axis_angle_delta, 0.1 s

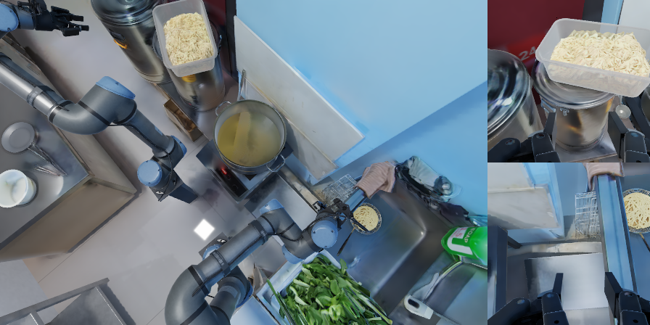R 495 -401 438, 46 0 -89, 0 -100 0, 40. L 198 826 656, 81 -11 -58, -14 -99 0, 50. Camera 182 -223 1510, 16 19 -97, 77 -64 0

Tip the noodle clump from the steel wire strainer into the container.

right position: -1.0 -8.3 -2.9; rotation: -0.01 0.57 -0.82 3.4; gripper: 4.0
left position: 0.0 0.0 0.0; rotation: 0.86 0.46 -0.19 0.1; gripper: 5.0
